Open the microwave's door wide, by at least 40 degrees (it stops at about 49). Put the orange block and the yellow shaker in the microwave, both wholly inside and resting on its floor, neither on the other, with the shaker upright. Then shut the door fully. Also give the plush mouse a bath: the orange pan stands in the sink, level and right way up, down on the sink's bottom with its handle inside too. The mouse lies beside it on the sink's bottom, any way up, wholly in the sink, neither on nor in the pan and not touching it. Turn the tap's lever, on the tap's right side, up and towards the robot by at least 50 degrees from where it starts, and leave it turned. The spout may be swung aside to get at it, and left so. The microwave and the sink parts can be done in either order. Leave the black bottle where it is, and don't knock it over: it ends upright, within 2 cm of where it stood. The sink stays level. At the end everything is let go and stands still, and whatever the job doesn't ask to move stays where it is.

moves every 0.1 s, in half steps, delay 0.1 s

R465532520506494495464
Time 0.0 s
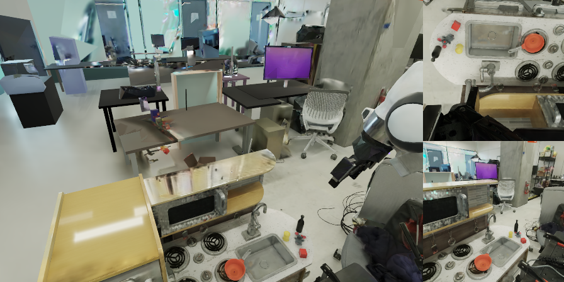C528 R591600376482596521413494451088e632542246

R431564542511488491464
R399594559513482494467
R385612568510480497477
R381616572508480501487
R380612574507482505500
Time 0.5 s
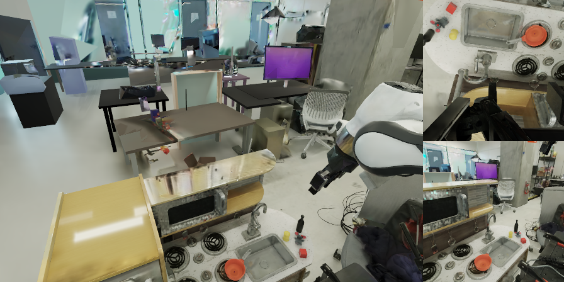C528 R578613384482595526417500444053e630537255

R379610576507480505500
R380608577508480507500
R380608577508478507500
R380606580506478508500
R377606582505484506500
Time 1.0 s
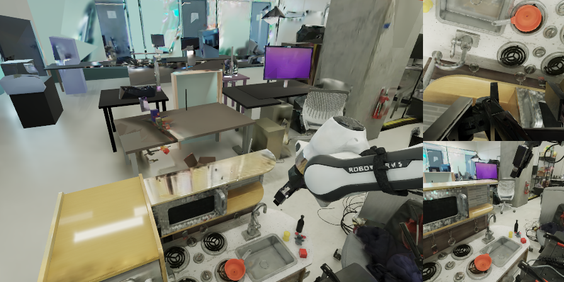C528 R556633394475593528424500434052e620531278

R378606584505490503500
R373606578503504500500
R367606570502518499500
R363600562499534498500
R361596556498542497500
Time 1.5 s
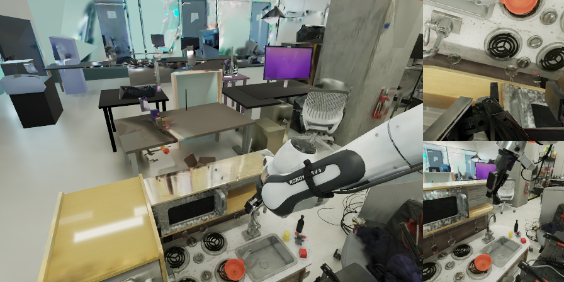C528 R535653404474592529424500435052e602533303

R380574562498538497500
R402552573499530498500
R431526583502520499500
R450510585502512499500
R467502572500508497500
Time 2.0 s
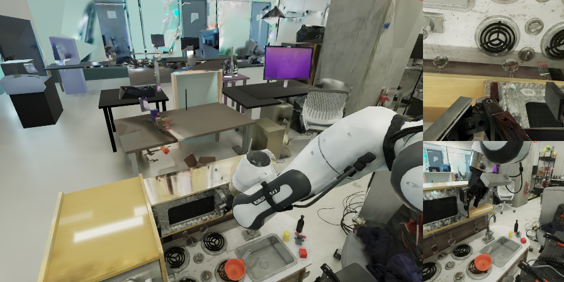C528 R515665413480593532414499449052e585542316

R475498558
R484498538
R491498525
R496498514
R497498510
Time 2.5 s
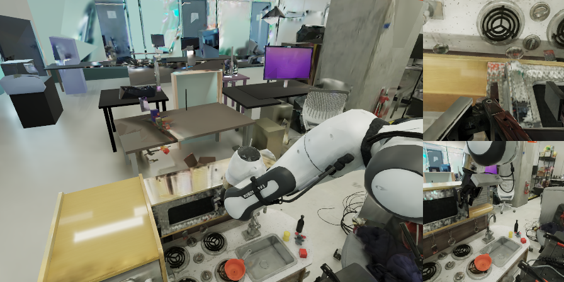C528 R511665421482593533413500450052e581545320

R498498507497502500460
R499498506497502500460
R499500506500502500460
R498502501500502500461
R502502486500506500471
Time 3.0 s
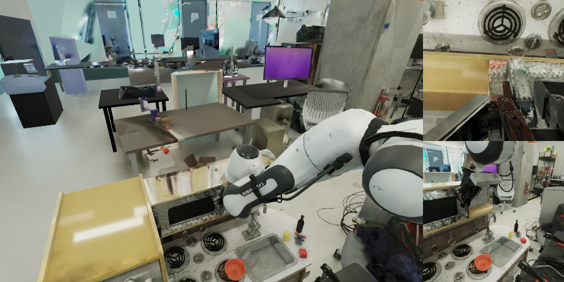C528 R512665422482593532413500452024e580546321

R505500471500510500480
R510500451500518500480
R514500430500522500480
R517500402500530500490
R518500384498534501490
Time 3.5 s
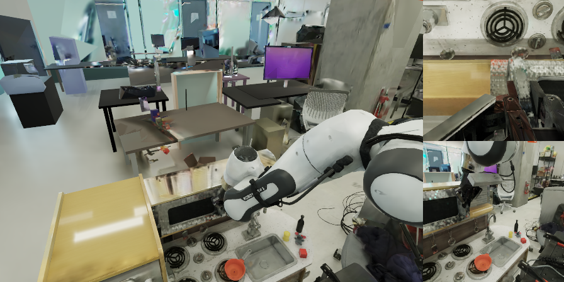C528 R512665419486593534408501460020e580545318

R514500369500538503490
R508500361500538503490
R499500358498540504490
R493500355498540504490
R483500356498538504490
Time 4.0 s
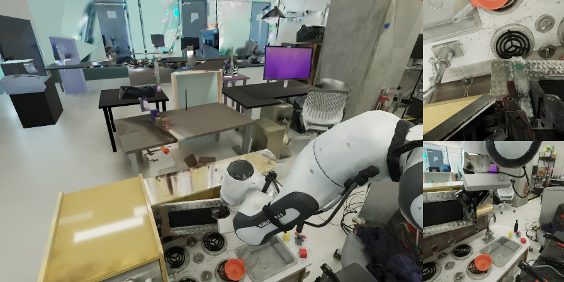C528 R515665401497593538401502486020e581540307

R477500358498538504490
R469500364498536504490
R463500369499534506490
R460498381499528506490
R457498391501524504490
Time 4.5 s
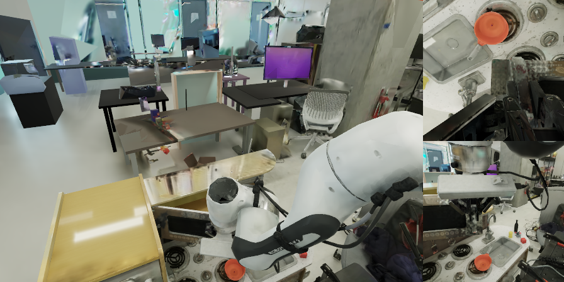C528 R512665381508593537401502516020e583537299

R460498407501520504490
R462498420501516504490
R471498444500508503490
R480498462
R486498476
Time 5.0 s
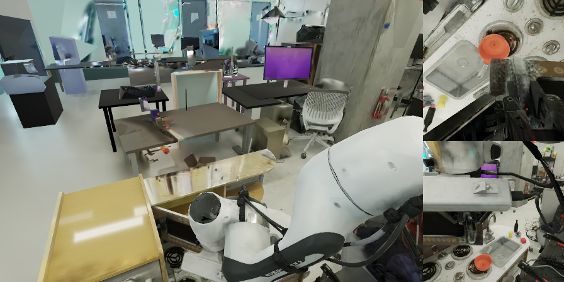C528 R507665368512592536405501531020e582537296

R489498480497494502490
R489498480497494502490
R489498480497494502490
R491498482498494501490
R492498486498494501490
R494498489
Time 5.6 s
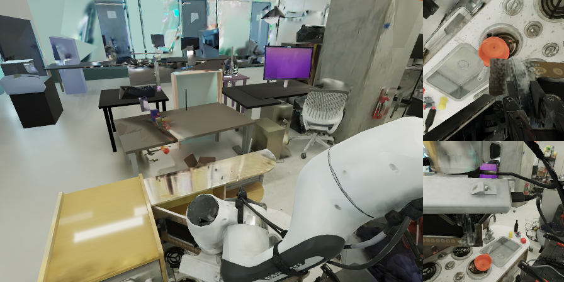C528 R506665366512593536405501531020e582537295

R496498495
hold
hold
hold
R501498502498498501519
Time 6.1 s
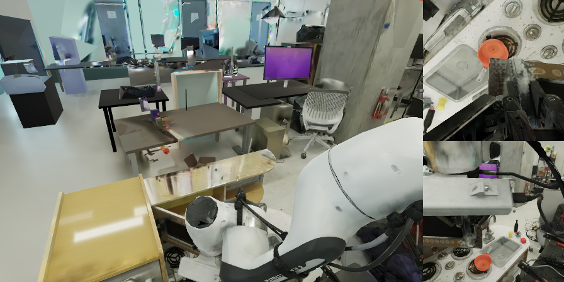C528 R506665365512593536405501530020e582536295

R501498502498498501519
R500498474497498502519
R506500447496502501513
R540504428488498502519
R572506420481494502516
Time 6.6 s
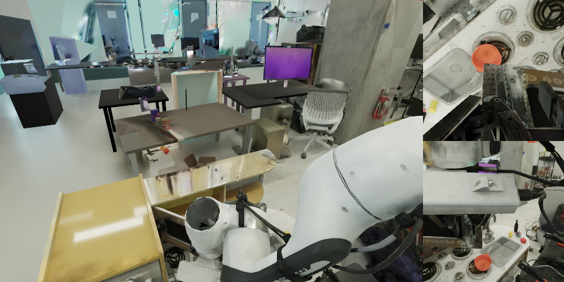C528 R503664360508593535403499524040e585535295

R617506432470490504516
R649504443461484505509
R668510474452486507500
R675518499446488509500
R669530530443492509500
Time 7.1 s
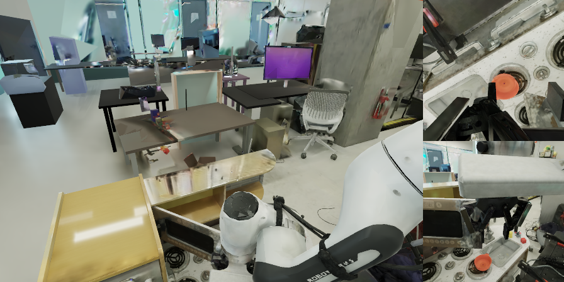C528 R521666350503599515401501513056e601531296

R661540551442496508500
R650552567447498504500
R642560576452500500500
R630570591462502494500
R622580605471502490500
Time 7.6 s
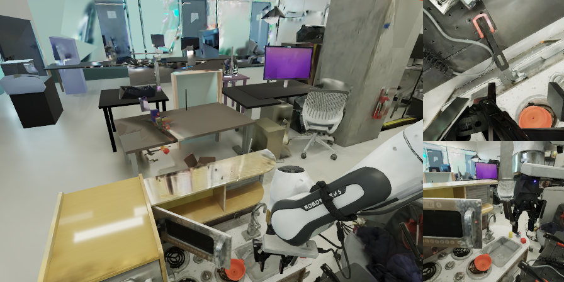C528 R549672358492598480401493507056e609532302

R616594617482504484500
R612606623487504480500
R611616621491506479500
R607620619489506480500
R605620616491506482500
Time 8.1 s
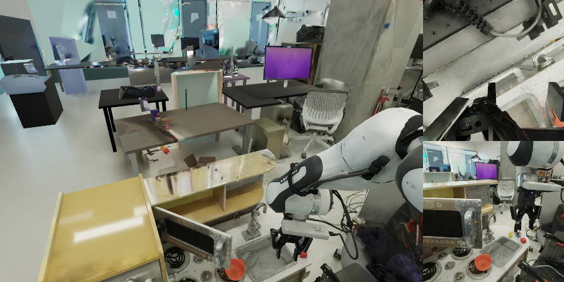C528 R568686378491596473401493509056e586540312

R603620615490506485500
R601620614491506489500
R599620613493506491500
R599622613494506492500
R598622611494506492500
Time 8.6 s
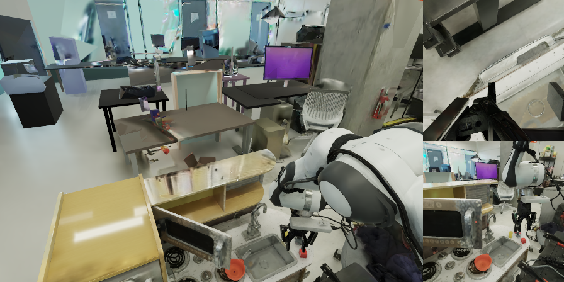C528 R586704399495596474400497509056e575557332

R597624609495506494500
R596626608496504495500
R594628606496504495500
R594630606496504495500
R568604573496506495500
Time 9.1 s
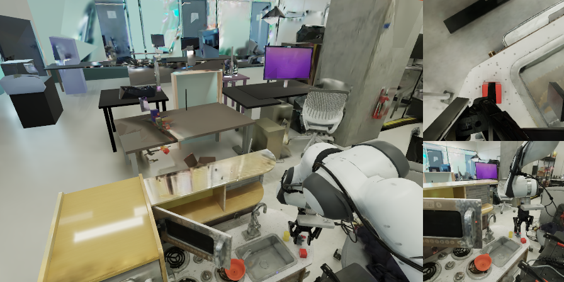C528 R603721420496597478400498508056e578576349

R541576539493506498500
R517550512490506497500
R503532498490506497500
R499524493492506499500
R506522488490508497500
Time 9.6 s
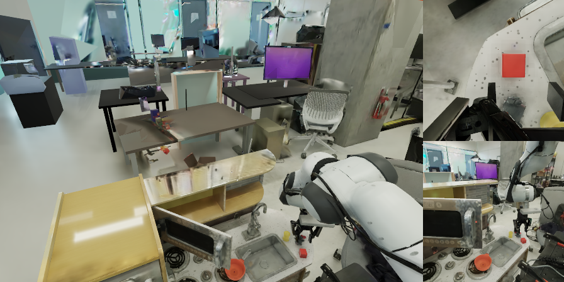C528 R609729428497598479400499507056e582587356

R511522488492508496500
R512518493495508497500
R510512497498506497500
R507504499
hold
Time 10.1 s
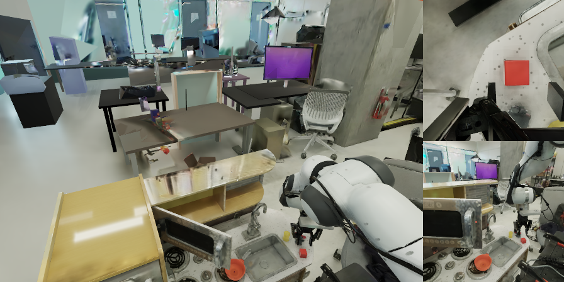C528 R610733427497597475401500511056e583590357

R498494501
R498492501
R499494498
R500494497
R499496496
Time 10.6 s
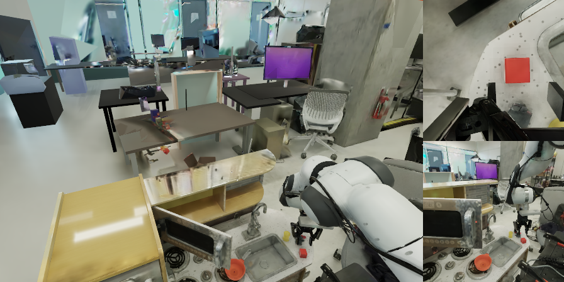C528 R610733427497597476401500511056e583591358

R499496496
R499496496
R499496496
R500518490500498500500
R498540484
R498558481500496500500
R499572483
R503570490
R506564498504496499500
R505546506506496501500
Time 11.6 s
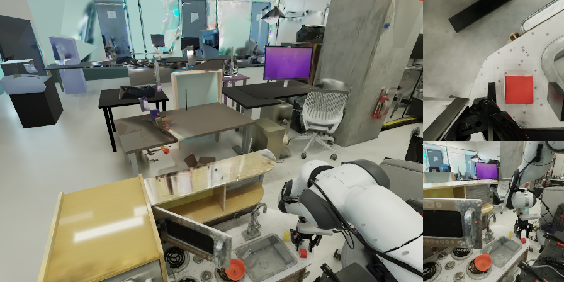C528 R609739422498596473401501510056e582594358

R502532516507496502500
R502522519507498502500
R501518520505498503500
R501518517505498503460
R501520514505498503460
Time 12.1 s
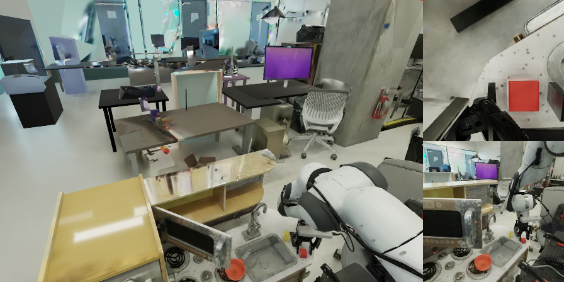C528 R609742422499596473401502510055e582596359

R502520512505498503460
R502516509504498502460
R486478498506494501467
R474446490509492498470
R447412475519486498470
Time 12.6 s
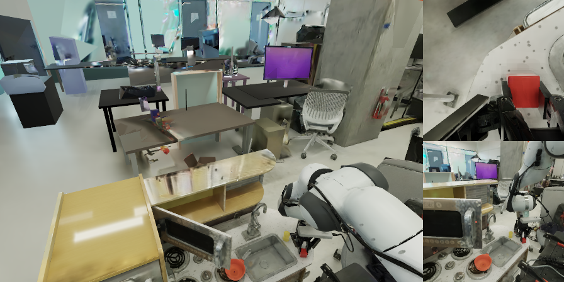C528 R609743424498597476400500509030e583595358

R422380457527480499470
R398356435535472503490
R386342417539466505490
R383340404542464508490
R386340399543462509490
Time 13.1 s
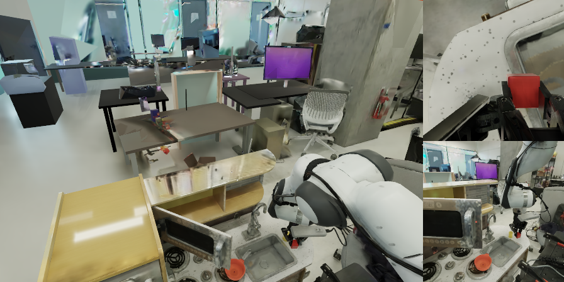C528 R594728425502600499400502493030e575579349

R390346403540462512490
R392350412538460513490
R390354429534460514490
R388360443534460514490
R386366463531460514490
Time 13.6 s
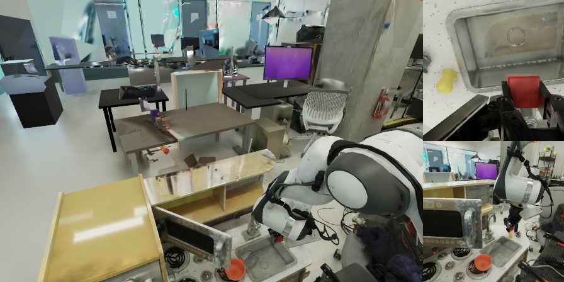C528 R570705415492596527405501470030e580556334

R382374476530458515490
R379384492528458513490
R373394504527458515490
R366412512529458518490
R356426512531456519490e602534567
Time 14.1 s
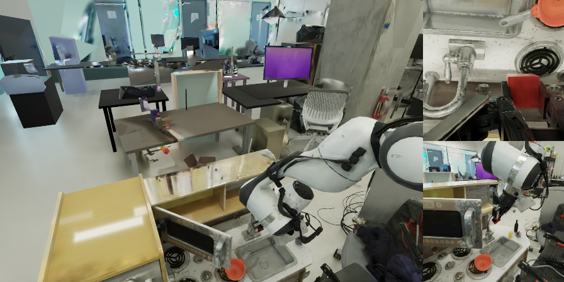C528 R545684413475588540414499448030e596549334

R343448507531456524490
R335468498530458528490
R336490490528460532490
R335504488526460536490e536632604
R333514492524462540490e519642598
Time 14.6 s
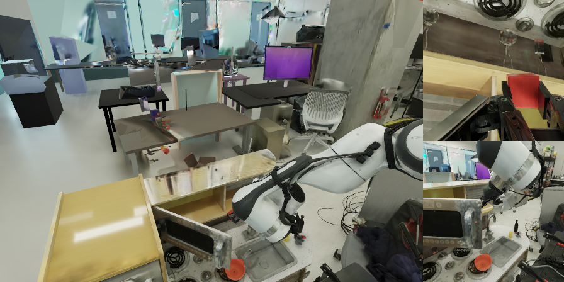C528 R518672416451573547433502426030e611559347

R331518493524462543490
R342524497522466541490
R353530504522470541490
R370536516521480539490
R382538525519486541490
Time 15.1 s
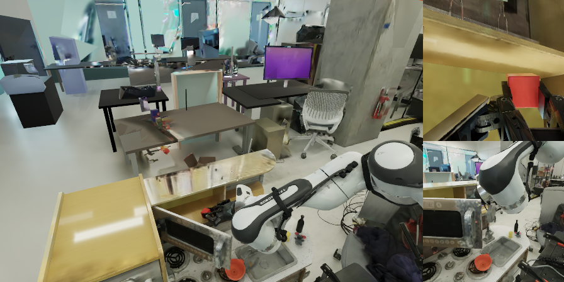C528 R492672419425550542451500413030e617585362

R394536528519490541490
R406536529520490538490
R418558532514494524490
R500500500500500500490
R500500500500500500490
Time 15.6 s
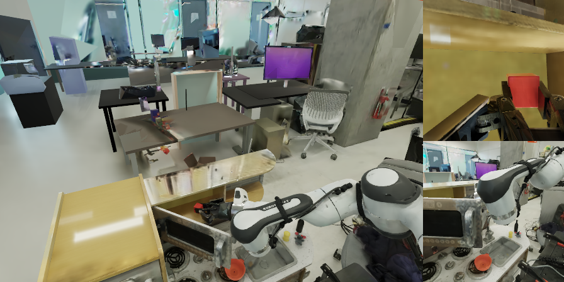C528 R485671426416532545452497412030e623610366

R500498484
R493498475
R491500476
R491500476
R511502466495494484490
R530506454492494471490
R549504443486494457490
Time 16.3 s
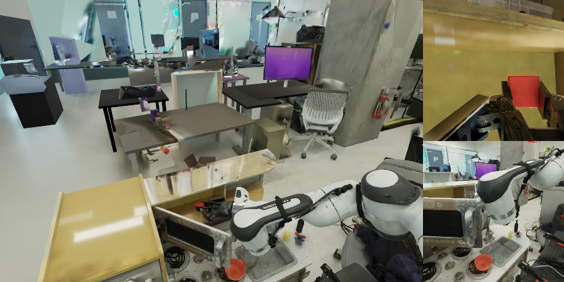C528 R487672428418533546450496414030e623608366

R563502435486492450490
R571500426482492445490
R577502424480492442490
R587502423477494442490
R595500427475498443490
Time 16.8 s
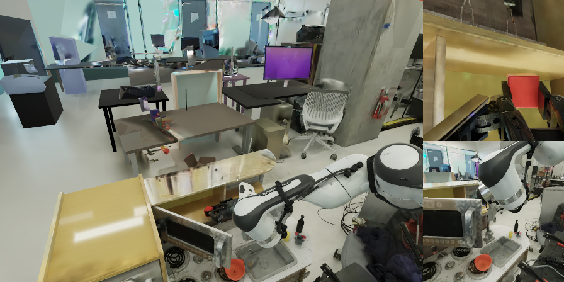C528 R498673421428556541449497414030e619582360

R604496428474502444490
R608492430474504444490
R611488430474506444490
R609480432473508447490
R578470444483508462490
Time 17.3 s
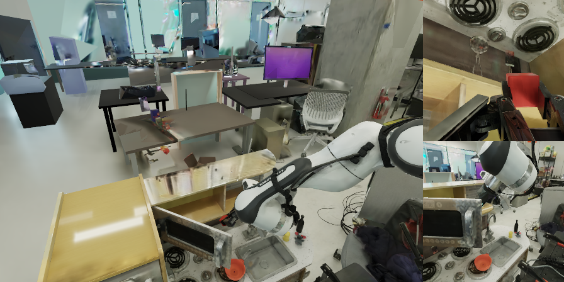C528 R515678413450582529448499414030e606554342

R547466453491506479490
R525480457493502491490
R519500462492500493490
R516510469492500493490
R510508471493500495490
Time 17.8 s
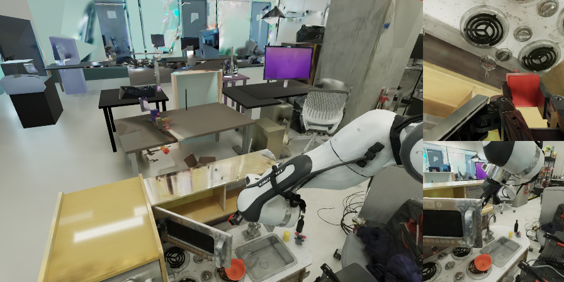C528 R522673410460587528445502416030e597543327

R505502473495498497490
R499494480
R500492490
R500494497
hold
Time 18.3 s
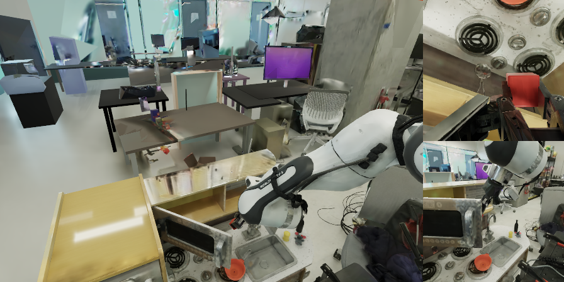C528 R523673406462589525446500416030e597542326

hold
R500504503
R500504503
R497504502
R497504502
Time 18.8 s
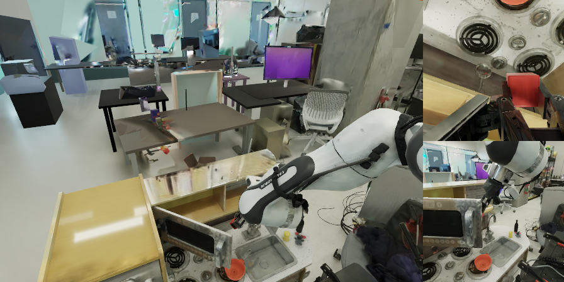C528 R523673406462589525446500416030e597542325

R497504502
R498504501
R498504501
R498504501
R500504503e498504504
R501506504e495504504
R504508505498502501490e492504503
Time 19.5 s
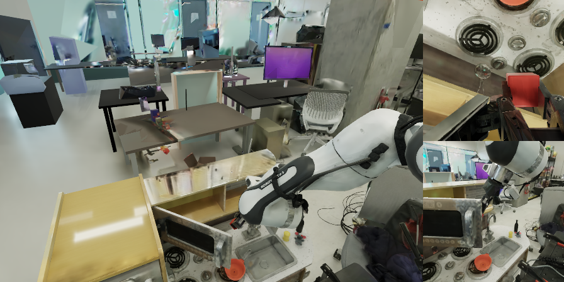C528 R523673406462589525446500416030e597542325

R506510508e488504502
R506512508e484506502
R505514509498498501490e480506503
R503516510498498501490e477508503
R503516510498498504490e474510503
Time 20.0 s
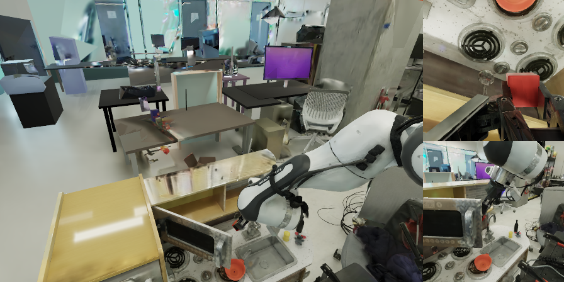C528 R526676406463590524444499417030e595542325

R500518510e470510501
R497516510501498507490e467512500
R493516511502498509490e464512500
R487512510505498509490e464512500
R483510511506498511490e465512497
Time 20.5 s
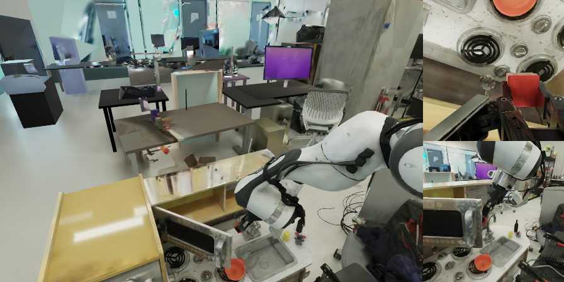C528 R527679406460589523442495419030e590543324

R477508510509498511490e465512497
R473504511512498511490e463512496
R470500514514498512490e464512493
R468498515514498512490e464512493
R465494517517498512490e465512492
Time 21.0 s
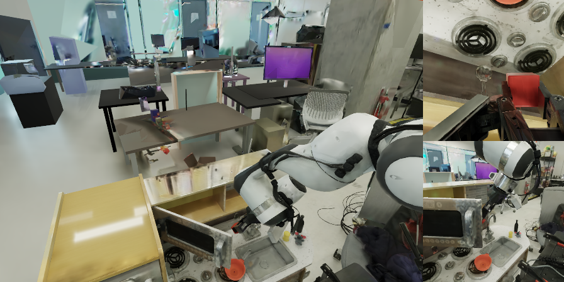C528 R524679406454584527441493419030e585545322

R465492517519498511490e468510492
R465490520517500509490e471510492
R466490519519500508490e474510493
R469490519518500506490e474510493
R475492517517500505490e478508495
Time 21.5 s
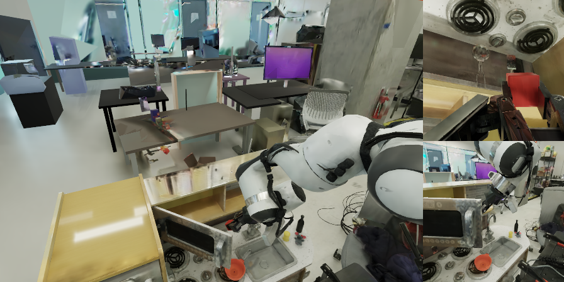C528 R518677408447578534441495420030e580545320

R481494515512498503490e482508496
R487498513510498500490e486508498
R493502511507498499490e488506502
R496504508506500498490
R498506507506500498490
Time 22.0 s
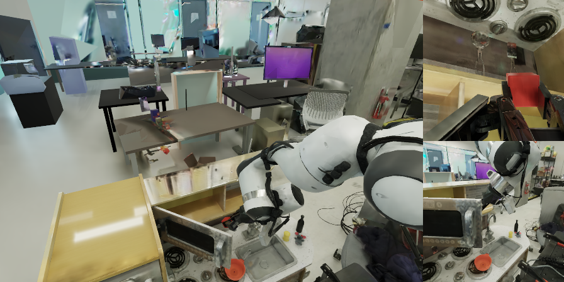C528 R515675410445574538441497419030e578546318

R499506506506500498490
R499506506
R501506504
R501504504
hold
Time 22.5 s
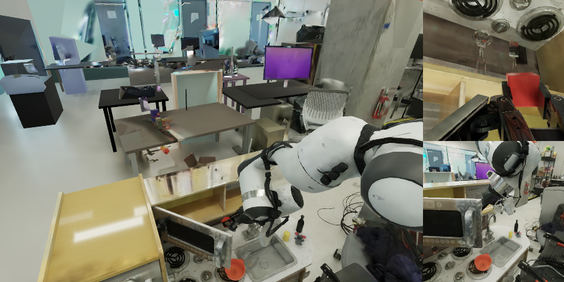C528 R515675410445574539441499419030e577546319

hold
hold
hold
hold
R451496516510496513490
R401494533520492528490
